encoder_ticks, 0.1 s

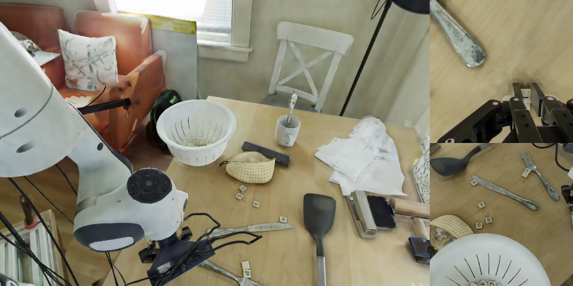R joints -26 13 17 -161 8 173 -106, 355 -40 17, 0 10 -99, -100 0 0, 17. Camera 322 -340 686, 37 62 -69, 86 -51 -1
1750,2197,2243,217,2134,4011,843,17

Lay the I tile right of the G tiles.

1750,2197,2243,217,2134,4011,843,35
